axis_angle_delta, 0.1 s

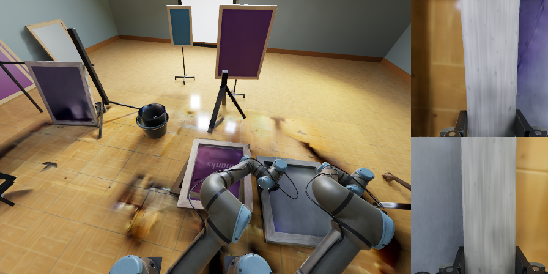R 409 -939 74, 0 1 -100, -11 -99 -1, 51. L 462 -483 80, 0 0 -100, -14 -99 0, 51. Camera -59 -42 1145, 70 -2 -71, -1 -100 2

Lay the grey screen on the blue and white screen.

right position: -0.1 0.1 -0.7; rotation: 0.62 0.55 0.56 0.3; gripper: 1.1
left position: -0.2 0.0 -0.7; rotation: 0.59 0.79 0.16 0.3; gripper: 1.0
